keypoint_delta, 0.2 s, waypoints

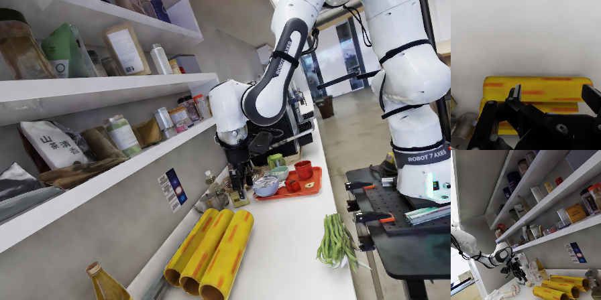R -40 289 644, -13 99 5, -35 0 -94, 88. Camera 543, -8 20 98, 93 37 0

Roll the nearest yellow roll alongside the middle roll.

done
